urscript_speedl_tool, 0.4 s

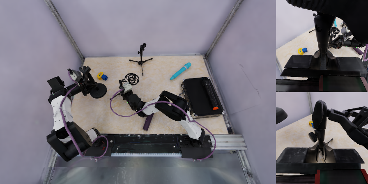R -141 769 456, -53 2 85, 85 -1 53, 14. L -285 618 407, 76 16 63, 64 -2 -77, 17. Camera 862, -3 87 49, 100 4 0

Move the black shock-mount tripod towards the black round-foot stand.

speedl(in_tool([0.002, 0.000, 0.000, 0.00, 0.00, 0.00]), a=5) # right
rq_move(255) # right
speedl(in_tool([0.000, 0.000, 0.000, 0.00, 0.00, 0.00]), a=5) # left
rq_move(255) # left
